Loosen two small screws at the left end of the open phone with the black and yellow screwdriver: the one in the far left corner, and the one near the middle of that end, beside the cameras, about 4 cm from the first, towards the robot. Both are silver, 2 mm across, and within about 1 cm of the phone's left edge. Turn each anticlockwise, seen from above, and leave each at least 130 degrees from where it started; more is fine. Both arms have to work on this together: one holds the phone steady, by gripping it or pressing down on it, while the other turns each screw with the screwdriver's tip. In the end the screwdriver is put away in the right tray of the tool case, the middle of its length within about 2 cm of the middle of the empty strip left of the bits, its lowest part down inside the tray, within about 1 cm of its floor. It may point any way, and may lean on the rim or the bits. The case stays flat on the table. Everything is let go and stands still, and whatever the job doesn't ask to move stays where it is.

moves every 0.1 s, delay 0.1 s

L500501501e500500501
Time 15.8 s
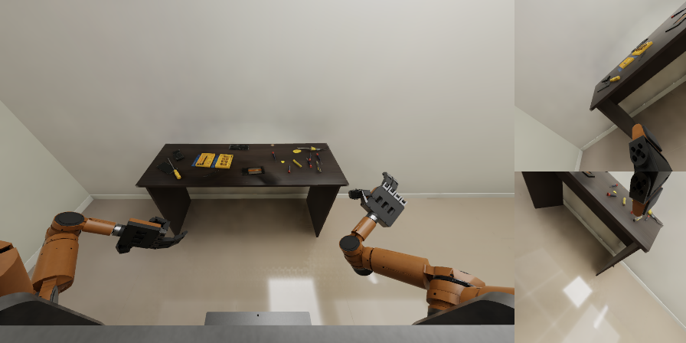C541 R629660395485570570401494485150e629631287 L375689370472537588596507528151e360636276 E500541

L502502504498499498500e502500506
L504503508496497497500e503499512
L506504512495496496500e505498516
L509506515494495494500e506497521
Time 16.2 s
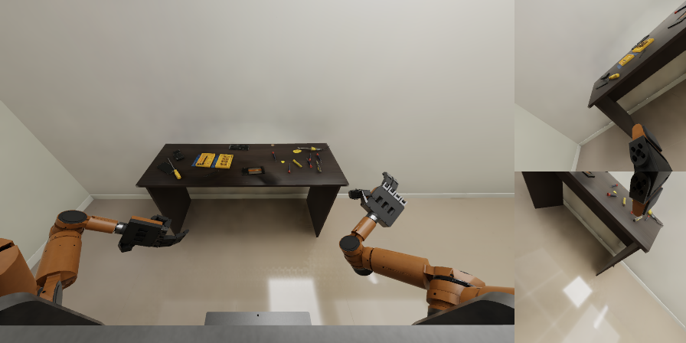C541 R629660395485570570401494485150e629631287 L376690373470542586595505530151e361635280 E500541

L512506517493494493500e507495525
L516506519491494492500e508493530
L520505520489495491500e509490535
L525503520488495490500e510488538
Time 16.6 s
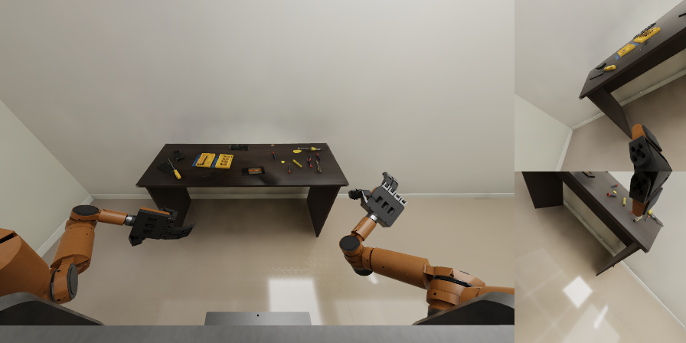C541 R629660395485570570401494485150e629631287 L381694380469557576592499539151e364633291 E500541

L530499520487495490500e511485538
L535496518485496490500e511481539
L540491515484497489500e511477541
L543486512485498489500e512475539
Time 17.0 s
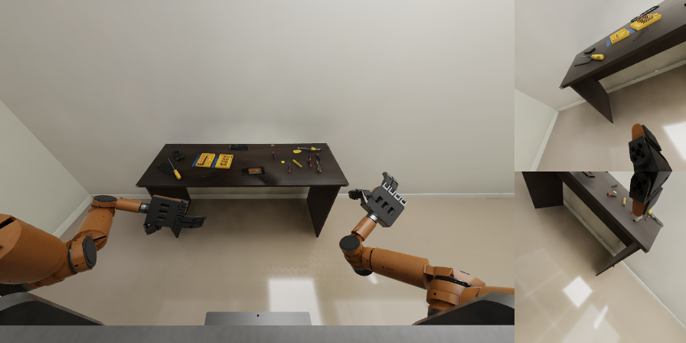C541 R629660395485570570401494485150e629631287 L395694387474577558589495546151e369626308 E500541

L545481509484500489500e511471539
L548475505483501490500e510466539
L548469501483502491500e511465535
L548464495483504491500e509462534
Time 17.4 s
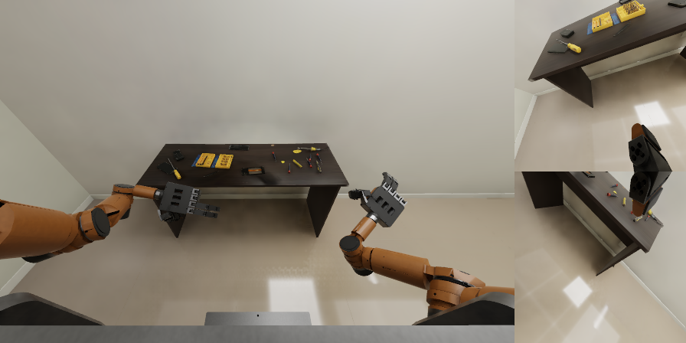C541 R629660395485570570401494485150e629631287 L415685389488593534587494548151e374613324 E500541

L546459491483505492500e508460530
L542456487484506493500e507459527
L540452484485506493500e506461522
L535451481485507495500e507461520
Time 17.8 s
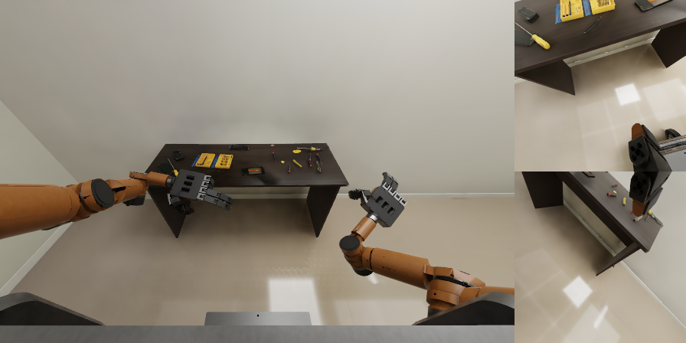C541 R629660395485570570401494485150e629631287 L435668383501600508590495543151e377596337 E500541

L530452477486508496500e504461518
L527452477488508496500e501461515
L522454476489507497500e501466511
L518457477490507497500e502469508
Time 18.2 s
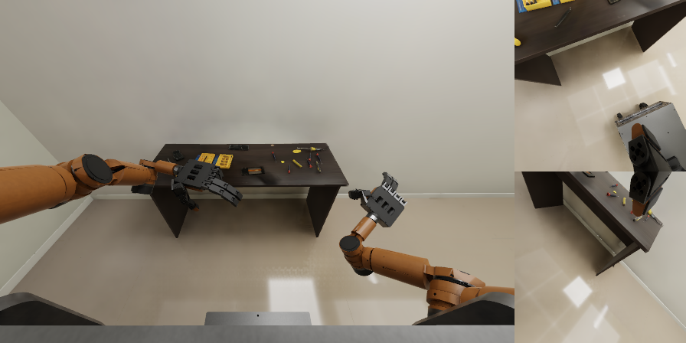C541 R629660395485570570401494485150e629631287 L448647372506599486595499533151e379580344 E500541

L513462479492507498500e500475506
L511468481493505498500e500477504
L507474484495505499500e500481503
L505482488497504500500e500487502
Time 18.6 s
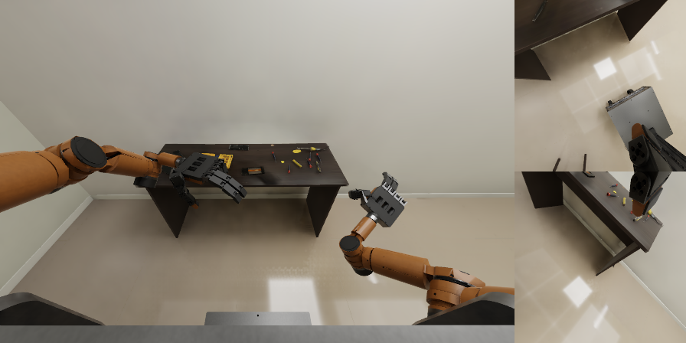C541 R629660395485570570401494485150e629631287 L453632362507596473597500524151e379569346 E500541

L503489493e500492501
L501496498e500498500
hold
hold
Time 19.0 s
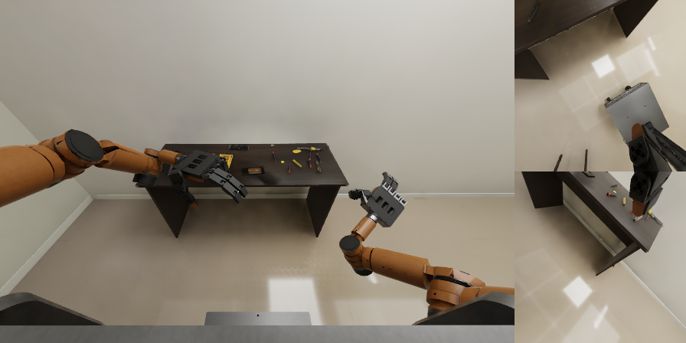C541 R629660395485570570401494485150e629631287 L454628360506595470598500521151e379564347 E500541

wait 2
R506499507502503509500 L506501493498499499489
R512497513504506517500 L512502485497498499489
R514498514505508521490 L515503480497498499486
R515501514505509524490 L517503478497498499486
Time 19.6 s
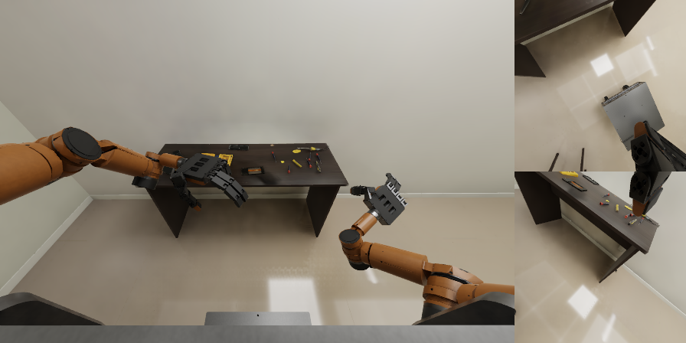C541 R633660399478564574403477490146e628631289 L458629355508594468597500523133e378562347 E500541

R514504512504508524495 L517503477496497499487
R513506510504509524495 L517503477496497499487e491498501
R512510506503510523494 L517503477496498499486e490502501
R511513504503510524495 L518502477496497498486
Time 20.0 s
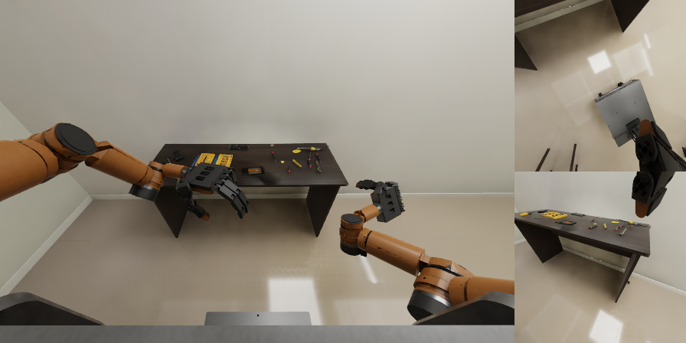C541 R639662404468548581417444501132e626631292 L466631345511593464596500527106e376560347 E500541

R510516502503511524495e500498507 L517503477496497499486
R508517499502511523495e501498507 L517504477496498499487
R506518497502511522494 L518504476497498499486
R506522494501512522495 L517503476496497499487e494510500
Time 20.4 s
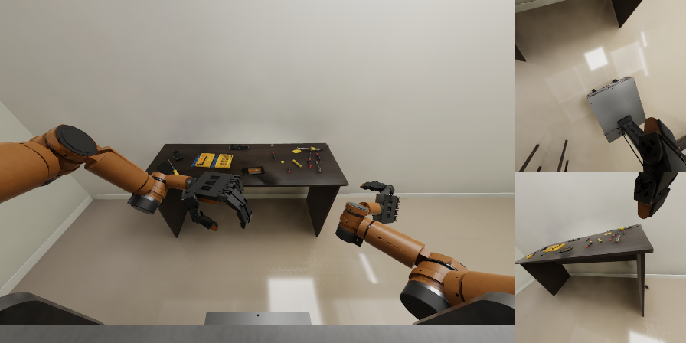C541 R643670404467533589444418510121e624630294 L473633335514590459595499531079e376562347 E500541

R503525490500513523494 L517503477496497499487e492514500
R501526487499515524500 L517503478496497499486
R498527485498515523495 L515503479496498499489
R497526483498514521500e501500501 L514503481497498499490
